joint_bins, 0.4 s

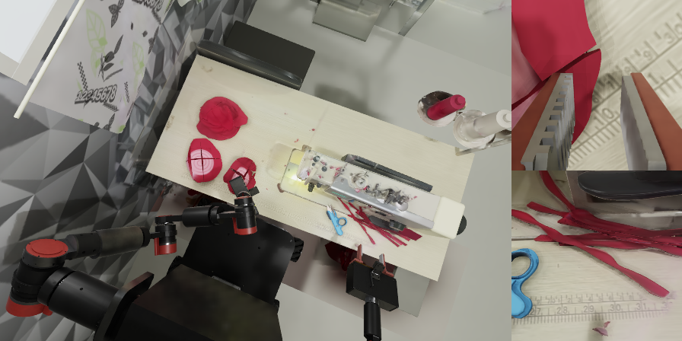R joints 67 -69 -71 -135 28 64 2, 316 -403 139, 78 1 -63, 0 -100 -1, 70. L joints -103 -115 149 -85 7 114 -18, 333 71 28, 7 7 -99, -66 -75 -10, 17. Camera 313 15 1044, 12 5 -99, 39 -92 0

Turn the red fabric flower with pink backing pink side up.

128 128 128 128 128 128 128 255 117 118 140 121 138 160 124 210
